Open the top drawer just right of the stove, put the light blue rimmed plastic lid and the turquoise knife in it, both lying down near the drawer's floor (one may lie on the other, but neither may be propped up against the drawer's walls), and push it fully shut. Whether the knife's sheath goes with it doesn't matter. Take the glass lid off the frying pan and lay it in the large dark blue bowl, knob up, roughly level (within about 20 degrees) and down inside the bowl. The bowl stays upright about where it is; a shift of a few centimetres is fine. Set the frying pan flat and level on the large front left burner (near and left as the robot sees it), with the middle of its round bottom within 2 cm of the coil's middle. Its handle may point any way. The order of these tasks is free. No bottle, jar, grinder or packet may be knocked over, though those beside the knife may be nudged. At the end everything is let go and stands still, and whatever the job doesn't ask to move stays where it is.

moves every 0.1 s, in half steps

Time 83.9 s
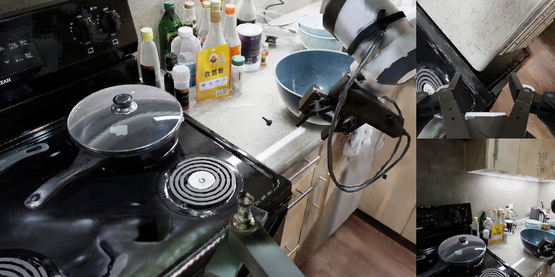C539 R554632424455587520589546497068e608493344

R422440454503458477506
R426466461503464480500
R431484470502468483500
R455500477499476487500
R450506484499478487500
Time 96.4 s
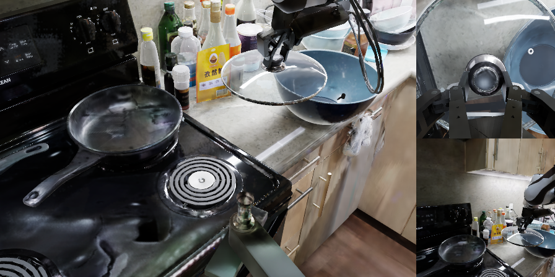C539 R542615470490597521584497554046e596503359

R570460532500506509490
R552460524502504508490
R556460526502504508490
R557460528502504508490
R567462534502504508490
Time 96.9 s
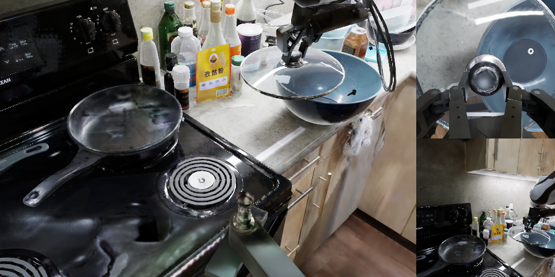C539 R554615476491597522587497549046e599503361

R551462526502502508490
R556464531502502508490
R558464534502504508490
R568466540502506508490
R550468532501504506490
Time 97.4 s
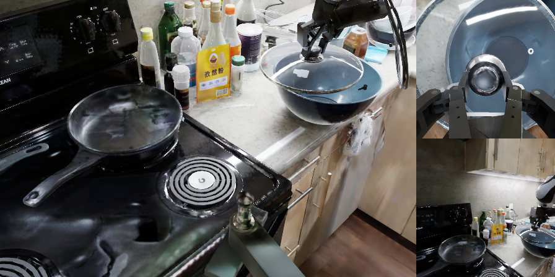C539 R568615482491597523590498544046e602503363

R552470535501502506490
R546472536501502506490e523500512
R543474540501502506490
R539472540501502506490
R519470535501500506490
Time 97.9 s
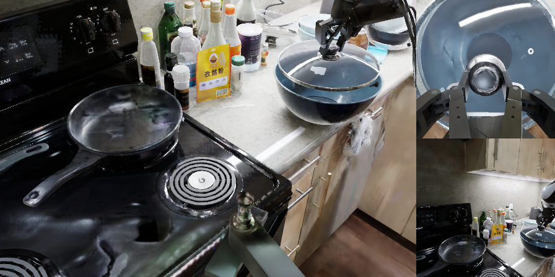C539 R580616486493597523592497539046e605503366

R505478529501498506490
R493484524502496508490
R489490522502496508490
R490490524502496508490
R493488524504496507490
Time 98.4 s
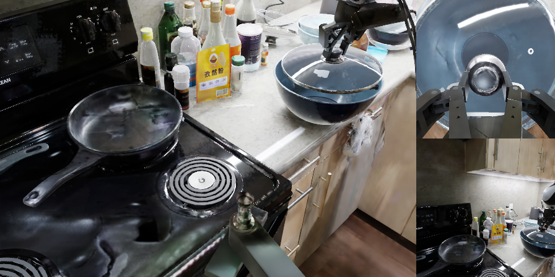C539 R582619487493597522592498538046e604505368

R493484524504496507490
R493482524504496507490
R490480524504496507490
R490476524504496507490
R488472523504496507490
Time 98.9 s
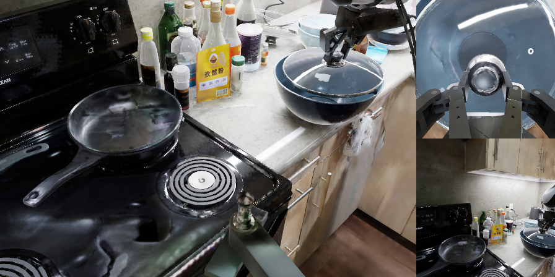C539 R584622487494597522592497538046e604506369

R485468522504496507490
R485466522505496509490
R485466522505496509490
R486466519502496508490
R488470516501496506490
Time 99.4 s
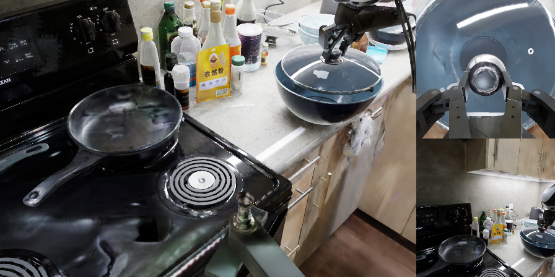C539 R582620490491597524592498539046e604506369

R493478508
R496488497
R498496492
R500500491
R500500491
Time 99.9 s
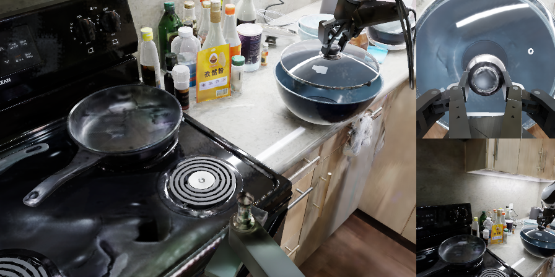C539 R582618491490597523592500540046e605506370

R500498496
R501498497
R501522497
R502546499
R502548499
R504562503
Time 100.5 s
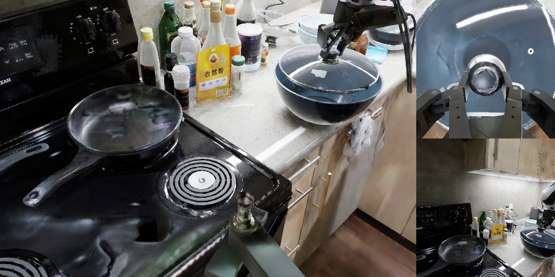C539 R581621489489597521592502540046e605507371

R506564506
R505562509506502499490
R505552509506502499490
R505546509505500497490
R506538506
